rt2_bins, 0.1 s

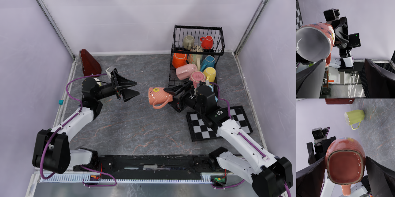R 264 -76 255, 69 63 -35, -31 -17 -93, 68. L 273 73 304, 32 -94 5, 8 8 99, 65. Camera -154 -20 965, 49 5 -87, 1 -100 -5

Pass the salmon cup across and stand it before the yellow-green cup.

0 128 128 128 128 128 128 177 128 128 128 129 129 128 63
